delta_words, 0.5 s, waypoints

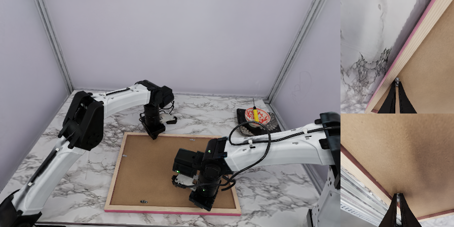R 129 613 278, 1 100 0, 50 0 87, 7. L -43 612 556, 4 100 4, 50 2 -87, 7. Camera 640, 3 65 76, 100 -4 0

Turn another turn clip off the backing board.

R down 1 ccw 33 open 15 L left 2 down 2 tipaway 1 cw 34 tipleft 2 open 15
